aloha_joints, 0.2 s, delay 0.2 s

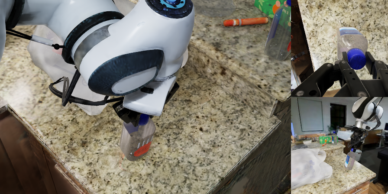R joints -16 -32 11 -154 23 124 89, 383 18 198, 8 22 -97, 95 -30 1, 31. Camera -20 -320 845, 52 42 -75, 63 -77 0
[-0.283, -0.555, 0.200, -2.685, 0.408, 2.172, 1.554, 0.37]

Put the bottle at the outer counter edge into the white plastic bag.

[-0.213, -0.264, 0.052, -2.511, 0.711, 2.171, 1.269, 0.01]
